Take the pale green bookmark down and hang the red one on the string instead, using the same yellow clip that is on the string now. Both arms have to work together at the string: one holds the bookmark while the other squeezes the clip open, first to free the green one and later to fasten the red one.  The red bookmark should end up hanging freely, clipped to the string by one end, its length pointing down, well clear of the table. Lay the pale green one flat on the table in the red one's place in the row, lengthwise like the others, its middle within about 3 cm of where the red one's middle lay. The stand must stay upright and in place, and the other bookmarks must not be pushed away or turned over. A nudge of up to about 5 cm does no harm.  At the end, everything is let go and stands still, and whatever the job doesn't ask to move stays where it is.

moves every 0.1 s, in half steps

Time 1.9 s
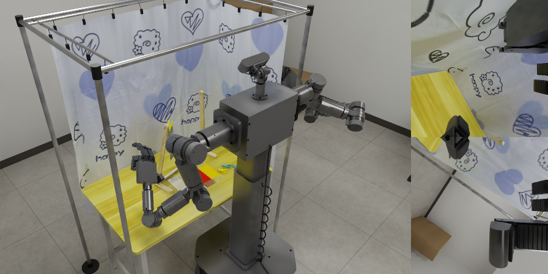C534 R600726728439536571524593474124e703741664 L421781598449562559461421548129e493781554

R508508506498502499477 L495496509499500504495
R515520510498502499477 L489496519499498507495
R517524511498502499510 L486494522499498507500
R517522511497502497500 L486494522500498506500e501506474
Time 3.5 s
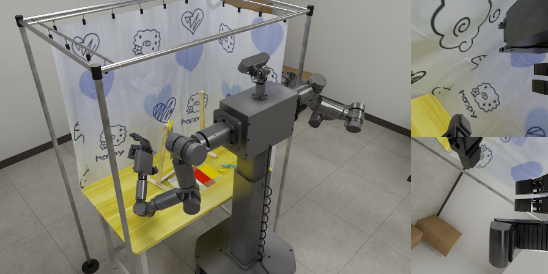C534 R613740739445542572524591466074e702742663 L411774613430546554481414548122e486781552

R518522510497502497478e507488511 L486494522499498507500
R516524509497502497478 L486494522499498507500
R518524510497504497511 L488494524499498507500
R519524508 L488492524499498507500
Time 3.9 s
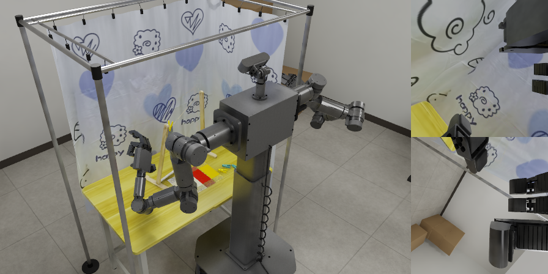C534 R616744741447544573524590463050e703741664 L409773617426541553486413548122e483781554

R518524507497502497500 L486492522498498509500
R518524507 L485492524498498509500
R519524508497502497500 L487494525499500507500
R516520506 L490496521499500507500
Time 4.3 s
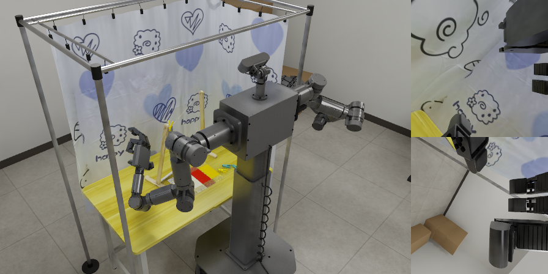C534 R620749743449546572525589461050e702741665 L406771621422537551491413548122e480780555

R514520502497502497500 L491494516499498507500
R515524497497502497500e505490504 L493494518499498507500
R518526497496502499500e506488505 L493494518499498507500
R518526497494502498500 L492494519498498509500
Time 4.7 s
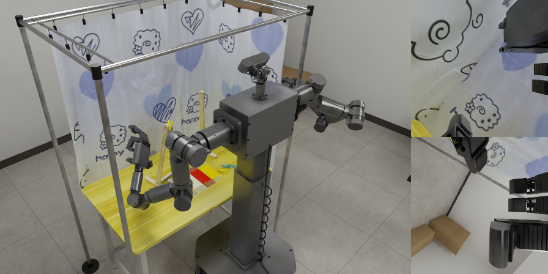C534 R623753743450548572525588458050e703740666 L405769624419531550496413548122e478780557

R518526497495502496500 L492494519498498509500
R519526495495502496500 L493492518499498507500
R519526495 L493492518499498507500
R513520498497500497500 L493496515499498507500
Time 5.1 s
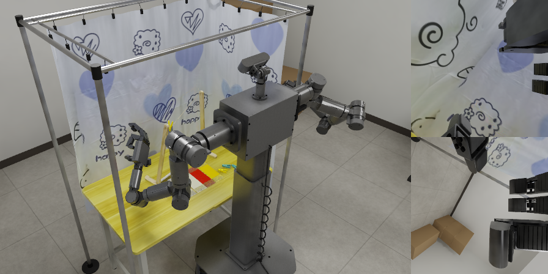C534 R627757743452551571526586456050e703740665 L404768626416526548501413549122e476779558

R512520495495500496500 L496496515499498507500
R516524490 L494494516499498507500
R517526489497502497500 L494492516499498507500
R516524490494502498500 L494492516499498507500
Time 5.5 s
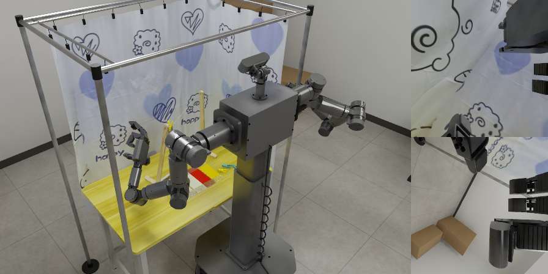C534 R630761742453554570526584453050e703740664 L402766629414520546506413549122e474778559

R516524490494502498500 L496494517498498509500
R516526490 L494494516498498509500
R517526489495500496500e505492504 L494494516499498507500
R516524490495500496500e505490504 L494492516499498507500
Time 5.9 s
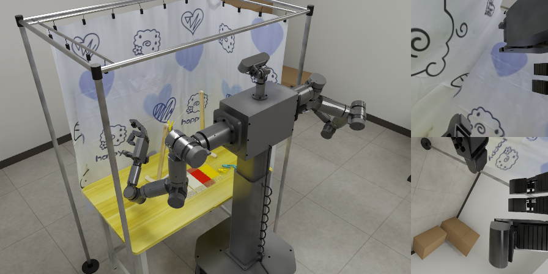C534 R633766740454557568527582450050e704739663 L401764631411514544511414549122e472778560

R516524490495502496500 L494492516499498507500
R517526489 L494492516498498509500
R517526489495502496500 L496494517498498509500
R516524490494500498500 L496494517499498507500
